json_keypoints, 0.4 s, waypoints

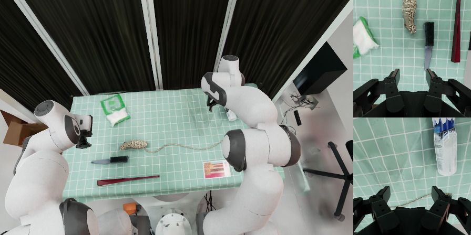R 578 -284 117, -31 3 -95, -10 -99 0, 75. L 407 373 202, 0 -10 -100, -100 -6 0, 49. Camera 51 -33 1179, 42 -2 -91, -4 -100 0
{"right": {"points": [615.3, -287.2, 230.8, 583.4, -236.4, 116.5, 573.5, -330.9, 116.7]}, "left": {"points": [406.2, 384.2, 321.5, 372.0, 370.6, 202.2, 441.1, 374.9, 201.9]}}

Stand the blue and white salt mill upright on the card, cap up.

{"right": {"points": [663.1, -329.5, 209.3, 619.2, -285.8, 96.1, 626.3, -380.5, 96.7]}, "left": {"points": [406.3, 384.3, 321.7, 372.1, 370.6, 202.4, 441.1, 374.9, 202.1]}}
